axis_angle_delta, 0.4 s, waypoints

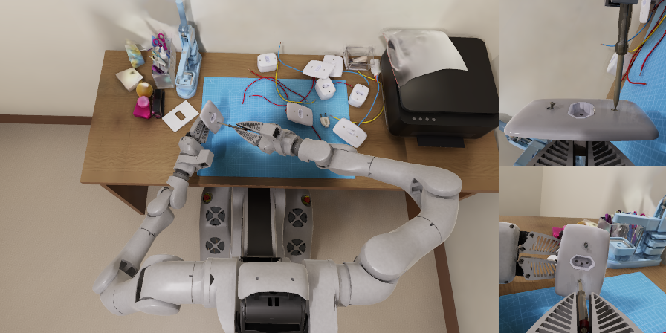R 537 79 130, 47 79 -41, 88 -43 19, 12. L 601 204 94, 95 -30 -1, -15 -44 -89, 12. Camera -15 55 1252, 34 -1 -94, 1 -100 2

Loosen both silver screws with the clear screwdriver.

right position: 0.0 0.0 0.0; rotation: -0.39 -0.79 0.47 21.0; gripper: 0.0
left position: 0.0 0.0 0.0; rotation: 0.56 0.39 0.73 0.1; gripper: 0.0
